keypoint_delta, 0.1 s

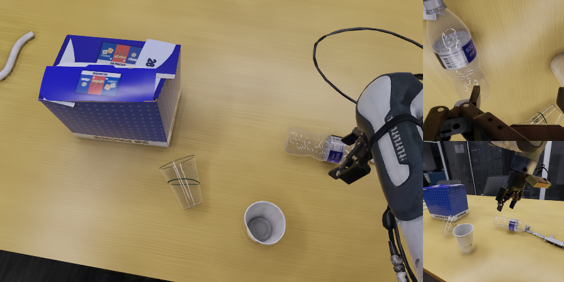R 265 839 261, -37 93 -6, -44 -23 -87, 88. Camera 989, 0 94 34, 100 0 0

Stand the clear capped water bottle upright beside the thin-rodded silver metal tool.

R543516518472483525493501512
